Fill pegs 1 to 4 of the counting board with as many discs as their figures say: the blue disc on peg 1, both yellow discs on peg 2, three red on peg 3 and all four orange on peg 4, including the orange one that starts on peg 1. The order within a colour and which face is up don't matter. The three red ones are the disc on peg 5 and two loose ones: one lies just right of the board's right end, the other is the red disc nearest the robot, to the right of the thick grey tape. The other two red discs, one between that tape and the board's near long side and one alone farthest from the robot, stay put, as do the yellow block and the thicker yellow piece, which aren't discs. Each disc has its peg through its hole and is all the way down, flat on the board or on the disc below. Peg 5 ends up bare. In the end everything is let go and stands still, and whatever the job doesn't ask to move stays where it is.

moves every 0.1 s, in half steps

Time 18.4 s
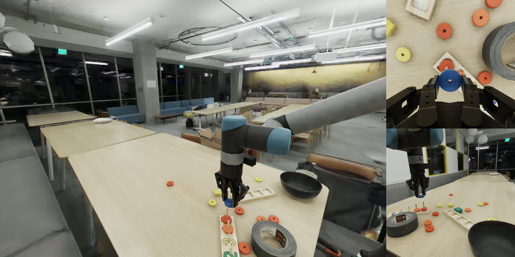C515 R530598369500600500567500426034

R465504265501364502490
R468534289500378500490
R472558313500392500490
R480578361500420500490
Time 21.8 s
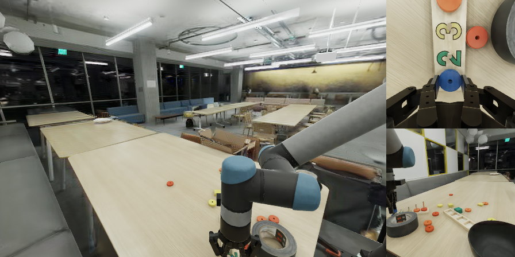C515 R526616333502600499599498489034

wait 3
R499504503
R499510503
R499510503
R499510503
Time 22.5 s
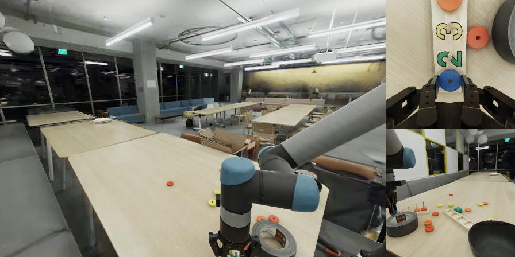C515 R525617333502600499599498489034

R501508502500500500516
R500506500500500500516
R500504500500500500516
R500502500500500500516
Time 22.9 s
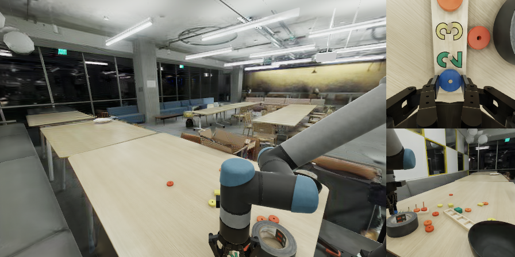C515 R525618333502600499599498489040

R500500500500500500516
hold
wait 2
R501486502
R501472502
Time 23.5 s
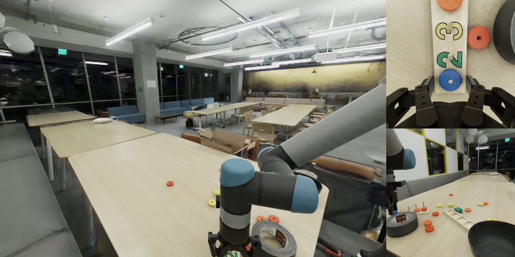C515 R525618333502600499599498489050

R499436521
R494404540
R489398582
R484402619
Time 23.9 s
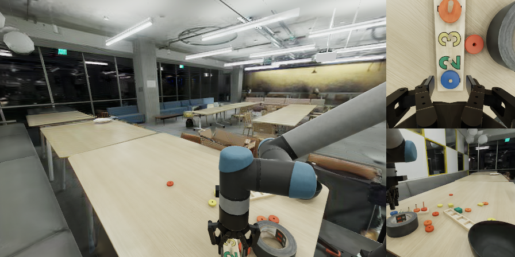C515 R525610337503600499599497489050

R481428660
R477450691
R475470712501500504500
R475482725
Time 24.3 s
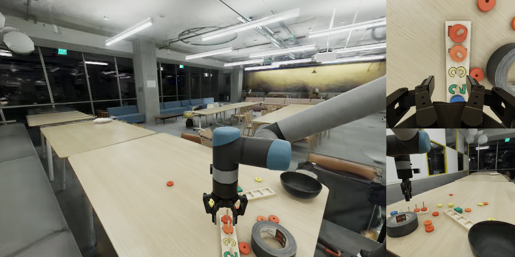C515 R523603358502600499599498489050

R476490727
R476492727
R480502700501500504500
R482512676
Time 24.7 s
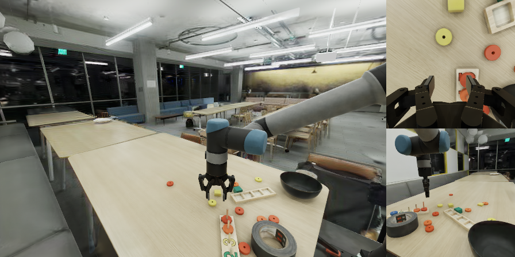C515 R520603384501600499599499489050

R486532631
R490548592
R492550558
R494546532
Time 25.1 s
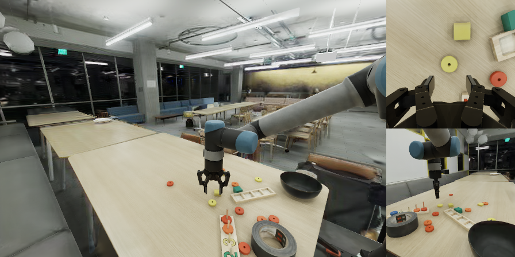C515 R519608397500600500599500489050

R495532516
R497520509
R499512504
R499506503
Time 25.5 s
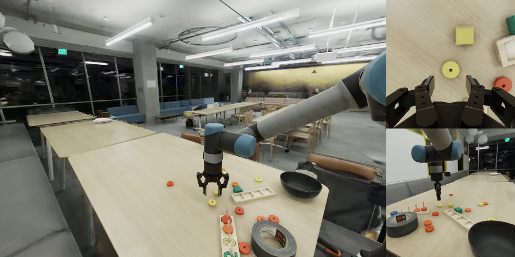C515 R519611399500600500599500489050

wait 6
R501504504
R502510506
R503526508
R503542508
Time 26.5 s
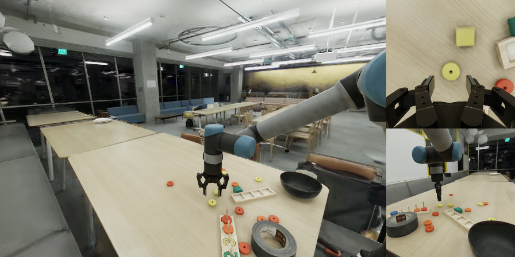C515 R519612399500600500599500489050

R502554506
R503562503
R503554501
R502546499
